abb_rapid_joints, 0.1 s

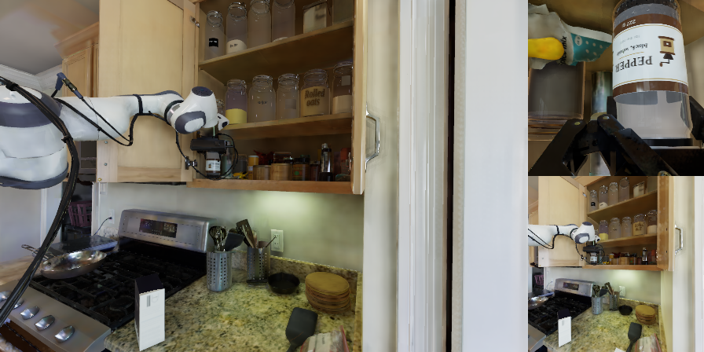R joints 51 48 -84 -64 90 114 -51, 829 177 617, 69 42 -59, -52 85 0, 63. Camera 44 -480 530, 90 44 0, 44 -90 1
MoveAbsJ [51.2,48.3,-84.1,-64.0,90.4,114.1,-50.8], vmax, fine, tool0;
g_MoveTo 63.4;

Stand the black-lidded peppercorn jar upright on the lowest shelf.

MoveAbsJ [50.0,49.5,-82.6,-61.9,91.9,115.6,-50.7], vmax, fine, tool0;
g_MoveTo 23.9;
